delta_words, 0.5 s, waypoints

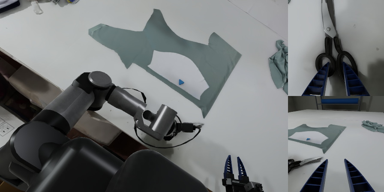R 545 724 -82, 18 26 95, 98 0 -19, 38. L 312 865 58, 46 89 -1, -2 0 -100, 32. Camera 877, 19 95 24, 98 -20 0

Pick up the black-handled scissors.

R left 12 down 3 away 8 tipnear 5 ccw 2 tipright 4 close 1 L left 13 up 57 away 15 cw 1 close 1
